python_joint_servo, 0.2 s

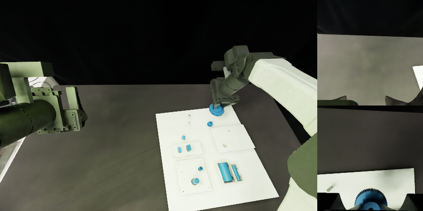R joints 0 121 106 -57 0 0, 441 -254 93, 30 0 -95, 0 -100 0, 30. L joints -1 72 71 -42 0 0, 333 245 234, 74 -1 -67, -1 -100 0, 72. Camera 142 13 564, 56 -3 -83, -5 -100 0
right.servo_j([-0.004, 2.117, 1.846, -0.994, 0.001, -0.008])
right.gripper.move(0.030)
left.servo_j([-0.011, 1.251, 1.240, -0.725, 0.002, 0.000])
left.gripper.move(0.072)

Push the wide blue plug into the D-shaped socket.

right.servo_j([0.102, 2.062, 1.726, -0.930, -0.001, -0.015])
right.gripper.move(0.000)
